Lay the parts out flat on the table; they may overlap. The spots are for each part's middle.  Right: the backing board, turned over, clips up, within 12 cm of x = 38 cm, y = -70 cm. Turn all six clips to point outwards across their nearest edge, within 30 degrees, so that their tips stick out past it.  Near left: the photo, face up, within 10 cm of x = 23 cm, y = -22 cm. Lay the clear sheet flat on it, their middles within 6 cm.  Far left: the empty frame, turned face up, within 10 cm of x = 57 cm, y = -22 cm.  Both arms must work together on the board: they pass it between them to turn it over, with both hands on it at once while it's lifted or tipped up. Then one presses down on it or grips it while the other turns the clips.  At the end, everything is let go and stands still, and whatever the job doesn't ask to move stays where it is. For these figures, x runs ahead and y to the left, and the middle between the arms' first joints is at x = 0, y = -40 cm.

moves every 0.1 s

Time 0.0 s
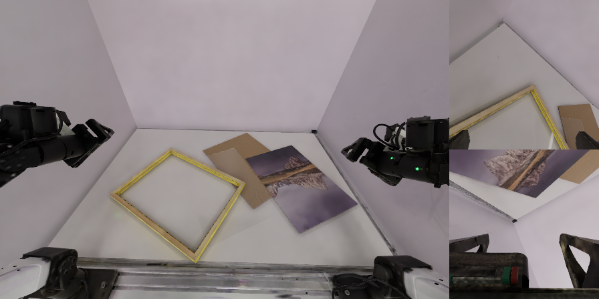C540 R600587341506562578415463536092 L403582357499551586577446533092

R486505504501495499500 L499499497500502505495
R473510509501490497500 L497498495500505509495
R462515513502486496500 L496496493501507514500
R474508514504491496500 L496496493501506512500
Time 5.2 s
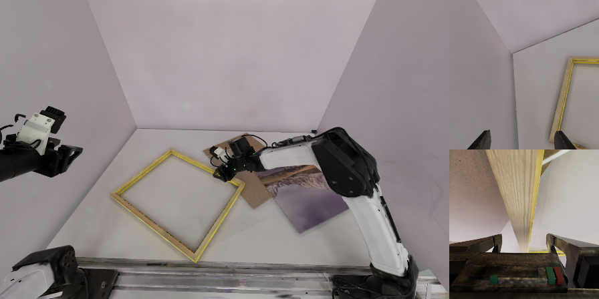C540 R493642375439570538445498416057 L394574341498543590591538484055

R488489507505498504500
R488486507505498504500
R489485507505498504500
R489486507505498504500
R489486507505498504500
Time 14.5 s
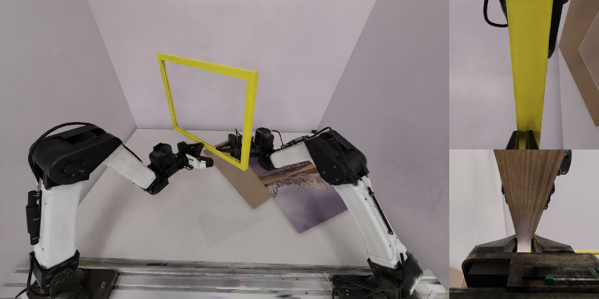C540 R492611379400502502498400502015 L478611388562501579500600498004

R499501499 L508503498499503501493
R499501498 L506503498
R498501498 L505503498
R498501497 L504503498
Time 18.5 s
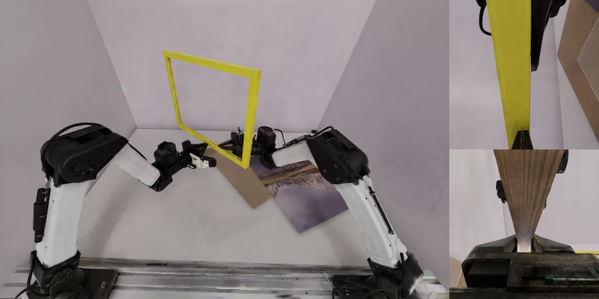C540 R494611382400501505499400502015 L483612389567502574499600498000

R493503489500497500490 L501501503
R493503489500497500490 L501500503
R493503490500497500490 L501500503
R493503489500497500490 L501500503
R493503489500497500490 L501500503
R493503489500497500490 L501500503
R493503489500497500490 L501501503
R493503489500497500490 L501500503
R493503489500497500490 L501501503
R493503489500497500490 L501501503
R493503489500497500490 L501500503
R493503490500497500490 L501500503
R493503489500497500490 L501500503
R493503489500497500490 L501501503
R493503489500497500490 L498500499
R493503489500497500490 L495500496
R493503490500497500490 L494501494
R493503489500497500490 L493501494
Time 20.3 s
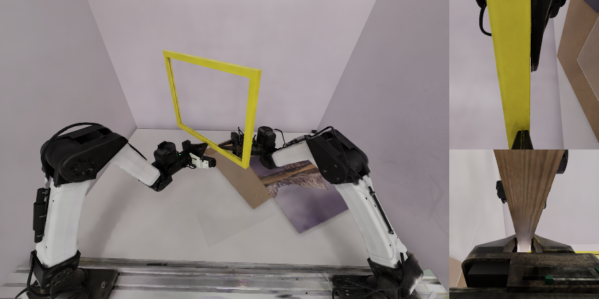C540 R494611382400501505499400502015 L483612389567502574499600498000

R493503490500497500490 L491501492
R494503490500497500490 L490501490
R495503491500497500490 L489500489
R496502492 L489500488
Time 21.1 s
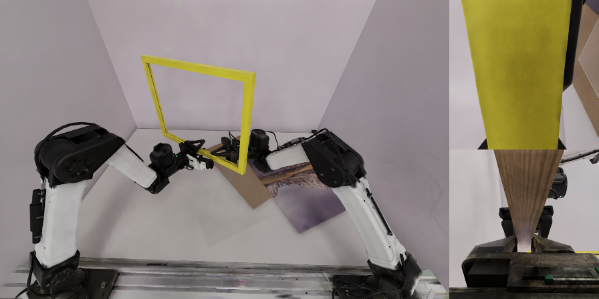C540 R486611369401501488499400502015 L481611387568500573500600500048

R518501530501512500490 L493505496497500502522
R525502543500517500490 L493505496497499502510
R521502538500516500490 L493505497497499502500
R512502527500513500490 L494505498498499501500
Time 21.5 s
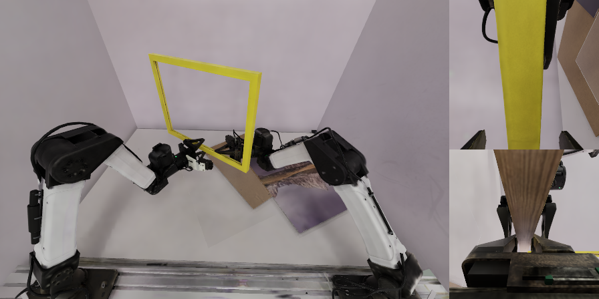C540 R492611376400501495499400502015 L480611386568501573500600499064

R501501514500508500490 L495504500
R495500505500504500490 L497504500
R494500499 L499503500
R494500498 L499502501
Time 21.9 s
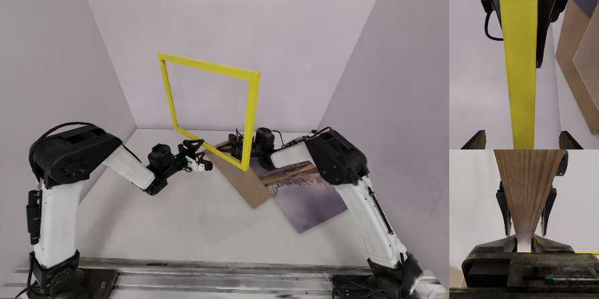C540 R492611379400501500499400502015 L480612385568502573499600498064

R497499498
hold
R501500502
hold
hold
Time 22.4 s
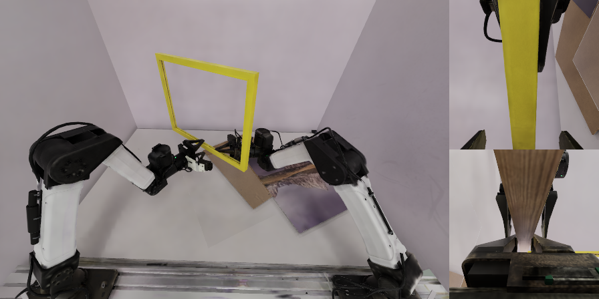C540 R491612378400501500499400502015 L480612385568502573499600498064

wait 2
R500498500
R500497500
R500497500
R500497500 L502501503
R500497500 L504502505
R500497500 L505502507
R499498500 L507502509
L509502511
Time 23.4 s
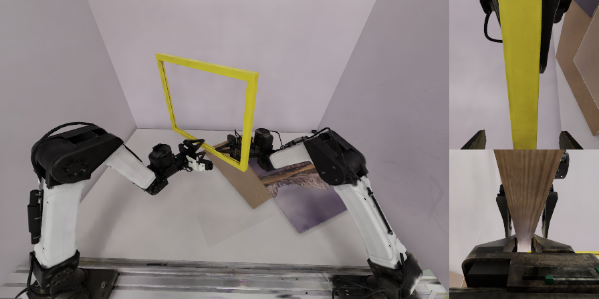C540 R491612378400501500499400502015 L480612386568501573499600499064

L510503511
L508504509
L506505506
L505505504498500501460
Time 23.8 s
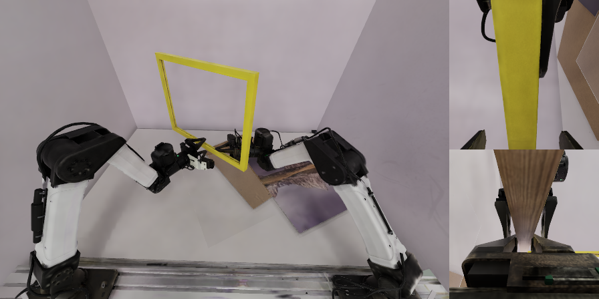C540 R491611378400501500499400502015 L482612388568501573500600499057

L505504503498500501460
L505503503499500501460
L505502503499500500474
L504502503499500500480
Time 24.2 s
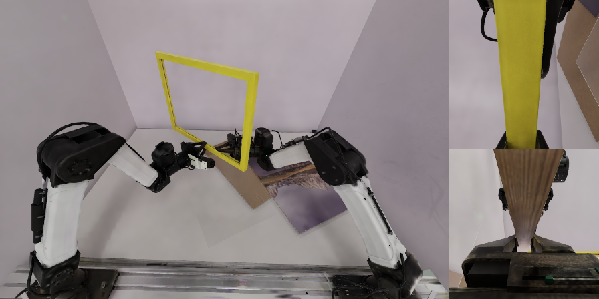C540 R491611379400501500499400501015 L482612388568501573501600498020

L503503502500499502481
L501504502500499502481
L500503501
L499503501
L499503501
L499503501
L499503501
L499503501
L499503501
L499503501
L499503501
L499503501
L499503501
L499503500
L499503500
R500500499499500500530 L499503500
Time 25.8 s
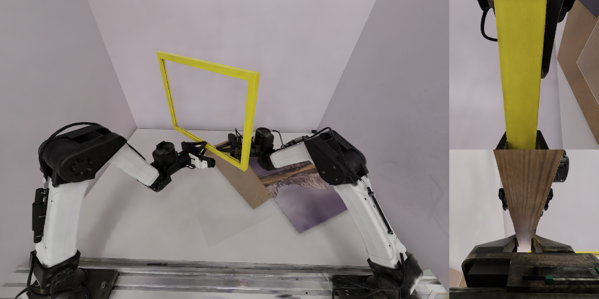C540 R492611379400501501499400501016 L482612389568502573500600498020

R500501499499500500530 L499503500
R500500499500500500527 L499502500
L501492498501502496490
L501491498501502495490
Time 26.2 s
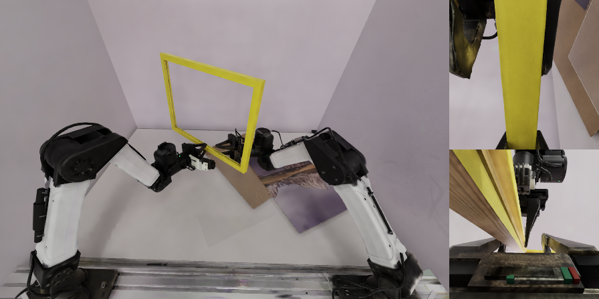C540 R491611379400501501499400502044 L482615389567506574495600497020

L501491498501502495490
L501491498501502496490
R514500505 L501491498501502496490
R527500511 L501492498501502496490
R536501511500501499500 L489490491501502496490
R542502511499503498500 L476488483501502496490
R538501510498505498500 L474487480501502497490
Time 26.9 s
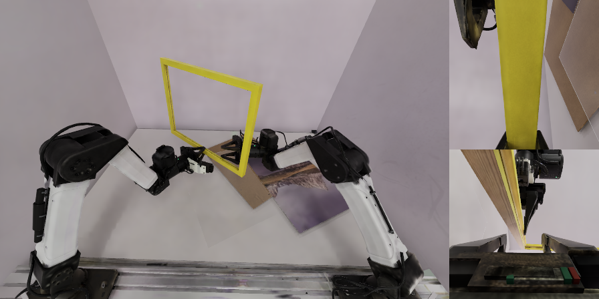C540 R499614380400502501498400505044 L479621386567511574493599492020

R534495497499509497500 L467473481503501496490
R530491484500512496500 L466453485507500494490
R525491483501512496500 L473448486508500493490
R525492484502516495500 L471450489505498495490
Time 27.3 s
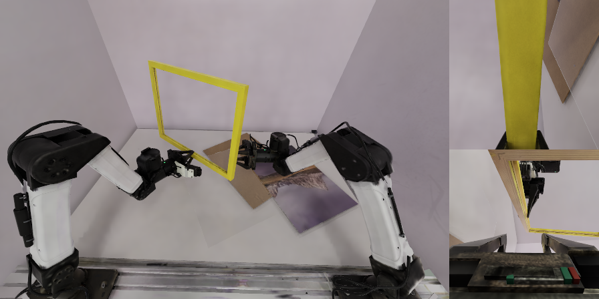C540 R506615375400506506494401510044 L468619382564513575492599489020

R525497483502520494500 L470457490500496498490
R524504483499519493500 L473467491498497499490
R524504481499521492500 L469470494493494501490
R524502481500522492500 L467474496490491503490
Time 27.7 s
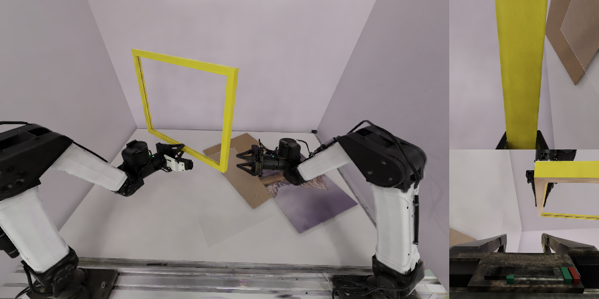C540 R513615366403513522490401513044 L459609381560515579493599487020

R523505483500520492500 L471483495488492504490
R525505482500521492500 L466483496486489505490
R527506482500523491500 L463485497485487506490
R527509483498521492500 L467487499486488505490
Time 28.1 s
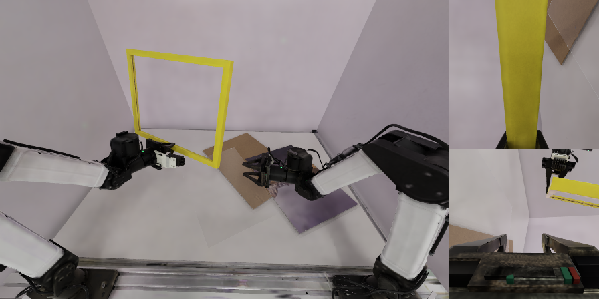C540 R518616358409520535486402517044 L451607379552528580488596474020

R528508481498521491500 L465477502487487505490
R530509482497523491500 L463471503488486505490
R529514483495521491500 L468472502490488504490
R530516480494522490500 L465471500490487504490
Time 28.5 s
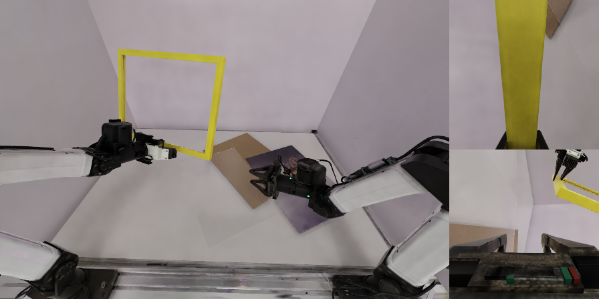C540 R524614348417525550483403519044 L440603380537545581484589457020

R533519480492524489500 L462472499488487505490
R532523481492523489500 L467474499490488504490
R534524478491524489500 L464470499490487504490
R537526478491526488500 L462469497489486505490
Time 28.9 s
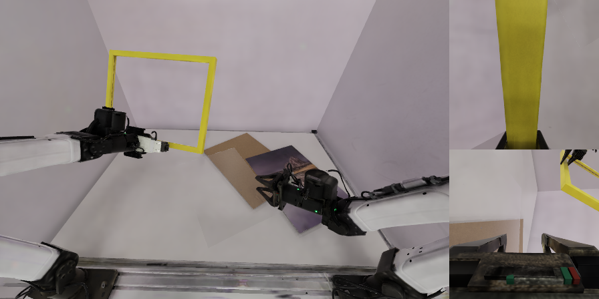C540 R528614339427530561482405524044 L430600380525559577484581443020

R537529481490524488500 L468470497491488504490
R539528479490525487500 L478473498496491502490
R543530479490527485500 L488483497499495500490
R542533481490525485500 L495488496
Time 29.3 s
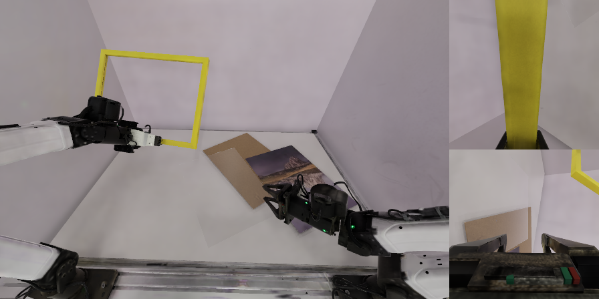C540 R533615331437535570483406531044 L424597380516566574485575436020

R544537478490525484495 L497483500503498498490
R547543480490527482495 L498480503505499498490
R544554485492524483500 L498478504506499498490
R539559492494519485500 L498478504506499498490
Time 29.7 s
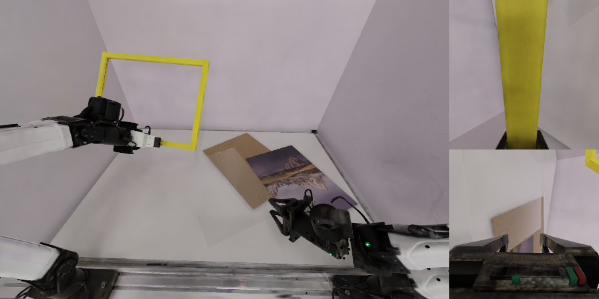C540 R538621321450544575482410541040 L424598379515567572485574434020

R536551502497516487500 L499479504506499498490
R527540506499512491500 L500484503505499498490
R516525507502508497500 L500491502503500499490
R513518507503507498500 L500498501
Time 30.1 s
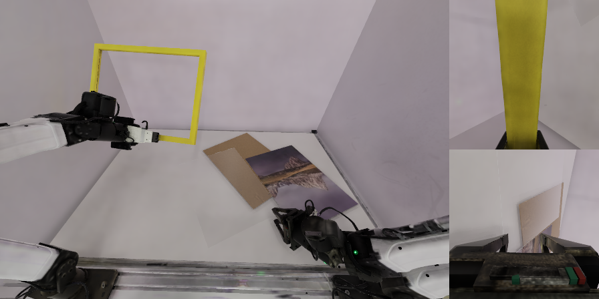C540 R542633321459550576478413545040 L423593379516564575487577438020

R514521505502506497500 L500501502
R512516505502506498500 L501501501
R512517505502505497500 L501501501
R514516504502505496500 L501501501
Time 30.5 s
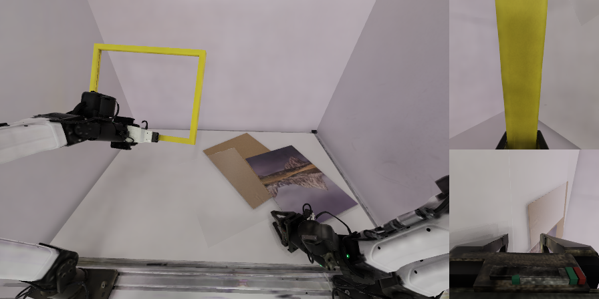C540 R543638321460550577479413545040 L423593379516564575487577438020

R514513504502505496500 L501501501
R514512504502505496500 L501501501
R514513504502505496500 L501501501
R516516504501505495500 L501502501
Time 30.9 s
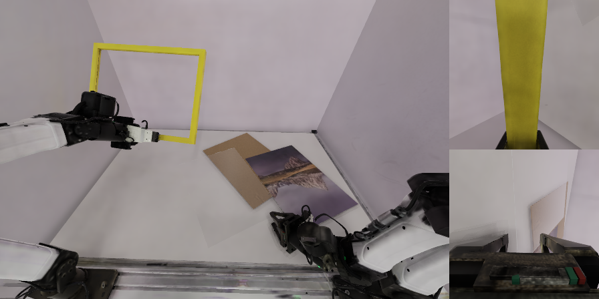C540 R542640321459549577480413545040 L423592380516563576487578438020

R516516504501505494500 L501502500
R516514504501505495500 L501502500
R515511503501505495500 L501503500
R516511502501504494500 L501503500
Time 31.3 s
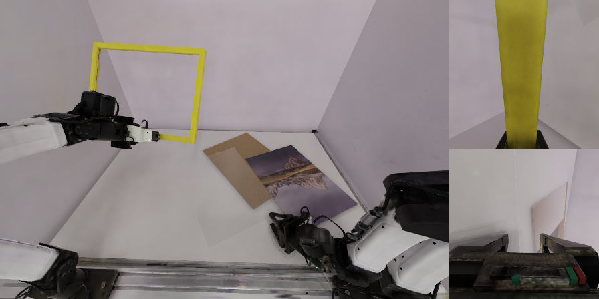C540 R542641322458547578482412544040 L423592380516563576487578438020

R517511501500504493500 L501503500
R518511502500505492500 L501503500
R518511502500505492500 L500503500
R518511502500505492500 L500503500
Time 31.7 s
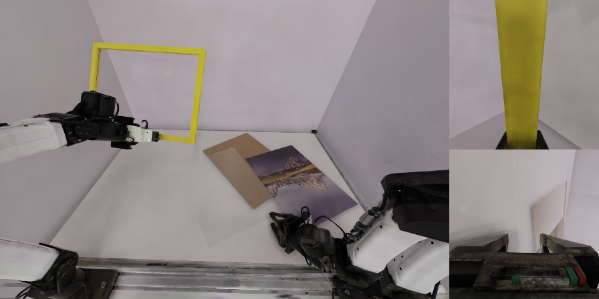C540 R542641322459547578482412543040 L423592380516563576487578438020

R517511501499504492500 L500503500
R514511500499503493500 L501503500
R511510499498502494500 L500502500
R509510499498501494500
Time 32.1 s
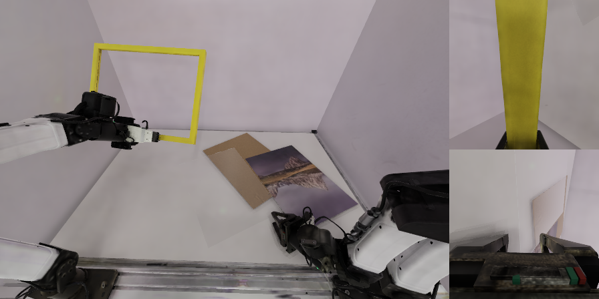C540 R544641323462546580482411543040 L423593380516563576487577438020

R508510498498500495500
R507509498498500495500
R506509498498500496500
R506509498498499495500
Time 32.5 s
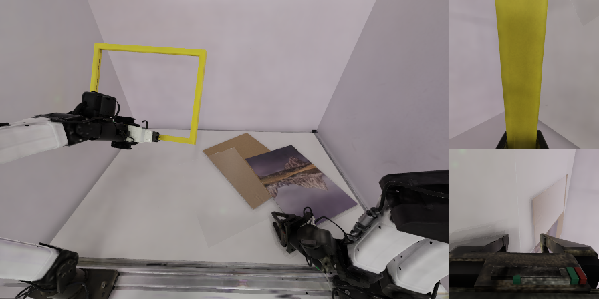C540 R544641323462546580482411543039 L423593380516563576487577438020

R505508498498499496500
R505508497498499496500
R504508497498499496500
R504508497498499496500
R504508497498499496500
R504508497498499496500
R504508497498499496500
R504508497498499496500
R504508497498499496500
R504508497498499496500
R500507501498499496500
R497505506498499496500
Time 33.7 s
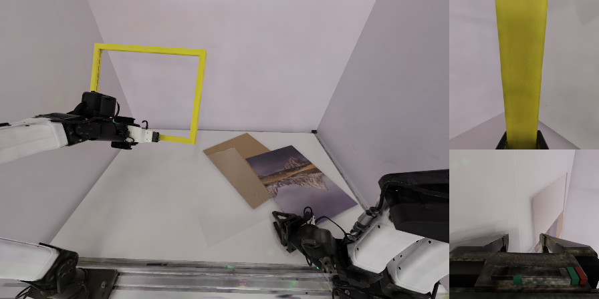C540 R545641323463546581483411543039 L423593380516563576487577438020

R494505510498499496500
R491505512498498496500
R488505511497496496500
R486505509497495497500
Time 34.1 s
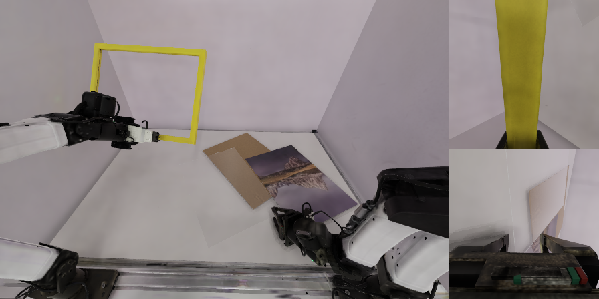C540 R545641328468547582482411543039 L423593380516563576487577438020

R486505505497494498500
R485504504497494499500
R485504503497494499500
R484505504497494499500
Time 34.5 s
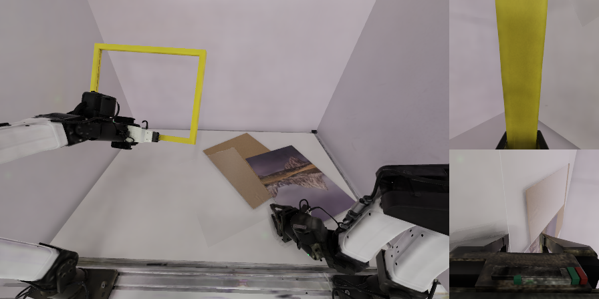C540 R544641331469547583482412543039 L423593380516563576487577438020

R485505502497494499500
R486503500498494500481
R488501498499493500481
R488497498501494501467
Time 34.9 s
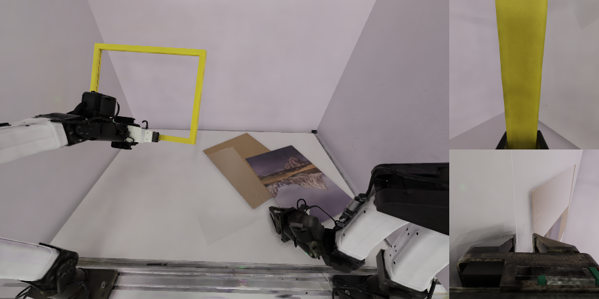C540 R544644331469550581479413545020 L423593380516563576487577438020

R487490500503495504479
R486487502504496506491
R485485502504496506494
R485485502504496506494
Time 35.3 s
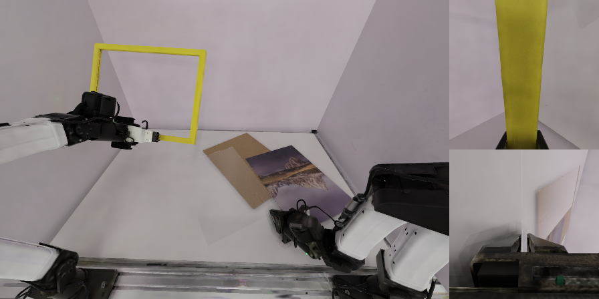C540 R545645331469551580476414546006 L423593380516563576487577438020

R485485502504496506494
R485485502504496506494
R485485502504496506494
R485485502504496506494
R486485502504496506494
R487486503503497507494
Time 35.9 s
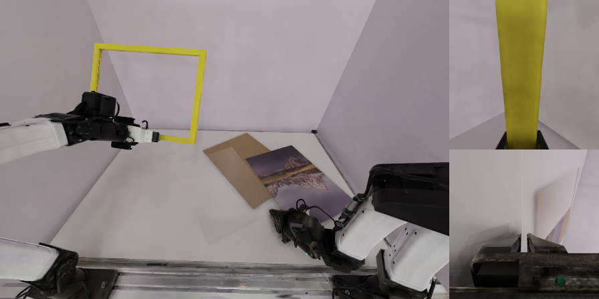C540 R544644331468551580475414544006 L423593380516563576487577438020

R489487503503498507494
R491489503502499506494
R493491503502500505494
R496493503501501504494
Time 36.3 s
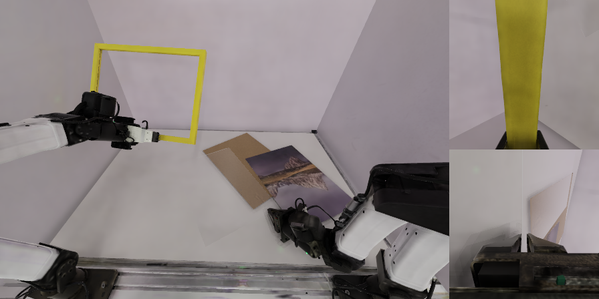C540 R542643331464549580477413543006 L423593380516563576487577438020

R497494503501501503495
R498496502
R498497502
R499499502
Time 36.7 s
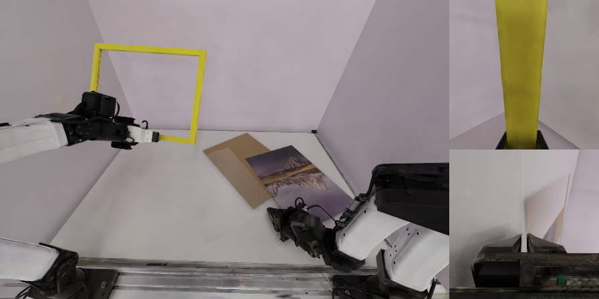C540 R541642331464548580478412542005 L423593380516563576487577438020

R500499502
hold
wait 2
R500490501504501502495
R500480502508501504495
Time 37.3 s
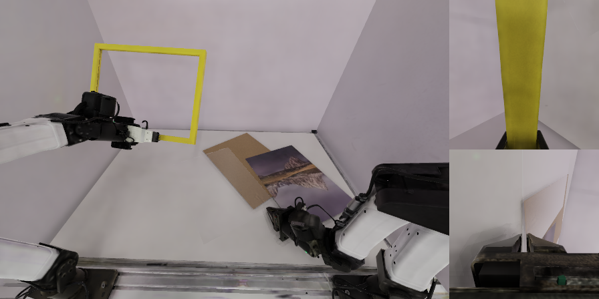C540 R541641331463546581479411541005 L423593380516563576487577438020

R500471504512501505495
R501465504515501506495
R504465504515501505496
R505465504515502504496
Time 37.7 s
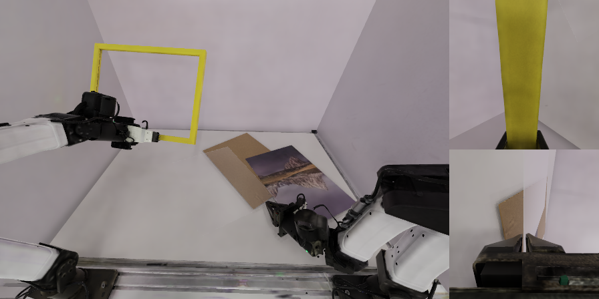C540 R539633332460535584485407532004 L423593380516563576487577438020

R506463507513502503497
R506461509512502503497
R508461513508502501498
R510466517505502498498
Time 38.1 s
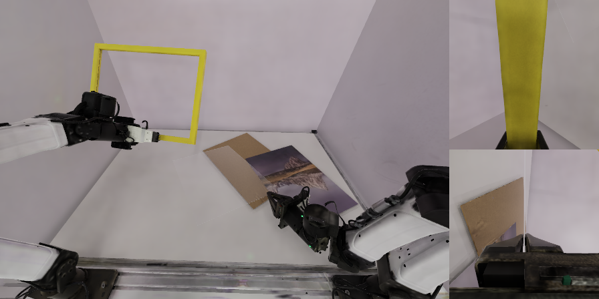C540 R539619335459522588492402520001 L423593380516563576487577438020

R517473524502503496499
R519476529502503496499
R522483531501502495499
R521488528501501495499
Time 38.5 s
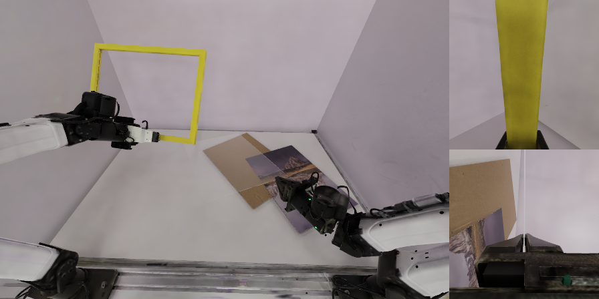C540 R546611343464519591494402518001 L423593380516563576487577438020

R517489523501499496499
R507490514501498498499
R504488511502497499499
R502486511503498500499
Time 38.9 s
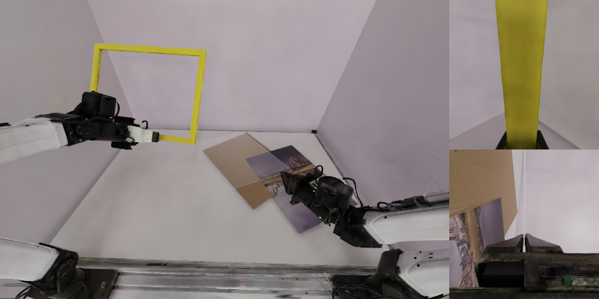C540 R551611349467522592491402520001 L423593380516563576487577438020

R505485513504499500499
R506484513504500501499
R504483511505499501499
R503484510505499501499
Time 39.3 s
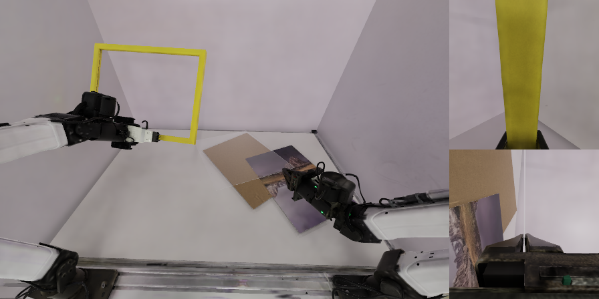C540 R554610352468522592491403520001 L423593380516563576487577438020

R503483509505499501499
R503483510505499501499
R503483510505500501499
R501483508505499501499
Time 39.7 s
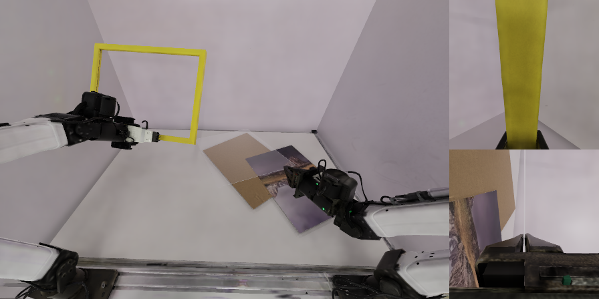C540 R556609354468522592491402520001 L423593380516563576487577438020

R499485505504499501499
R499486504504499501499
R499487504504499501499
R499486504504500501499
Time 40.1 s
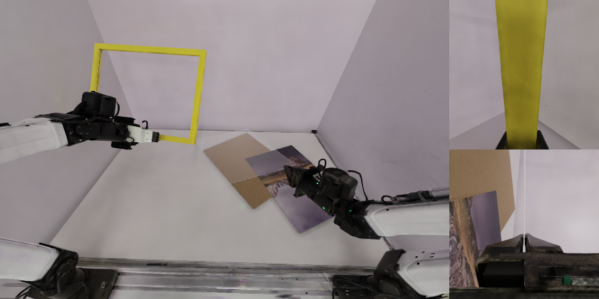C540 R556608354468522592491402520001 L423593380516563576487577438020

R499486504504500501499
R499487504504500501499
R500491502503500501499
R501496501
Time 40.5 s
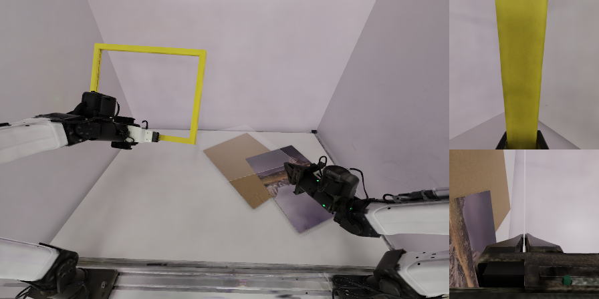C540 R555606355467519593492402517001 L423593380516563576487577438020

hold
hold
hold
hold
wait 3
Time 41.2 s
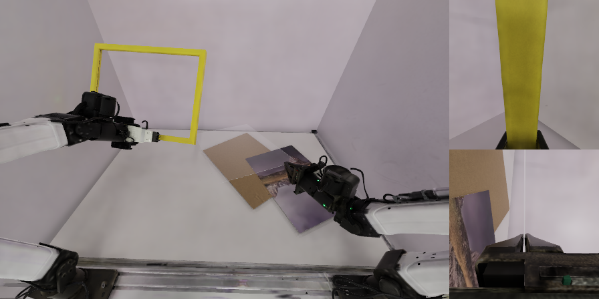C540 R556605355467518593492402517001 L423593380516563576487577438020

hold
hold
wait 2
R500502499
R513495502501502500499
